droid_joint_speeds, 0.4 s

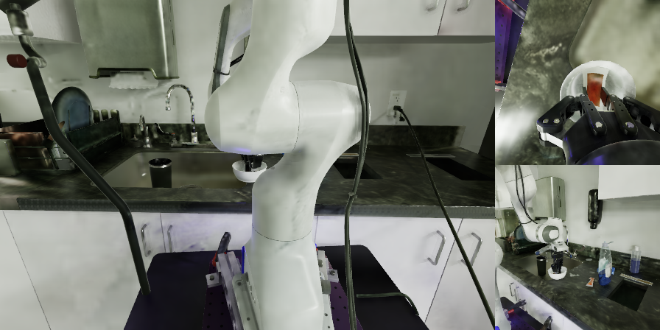R joints 5 0 -1 -155 0 154 72, 406 28 24, -1 -1 -100, 93 37 -1, 32. Camera -390 86 359, 93 -6 -36, -6 -100 0

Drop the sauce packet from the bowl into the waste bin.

[-0.05, -0.35, -0.05, 0.00, 0.01, -0.35, -0.15, 1.00]
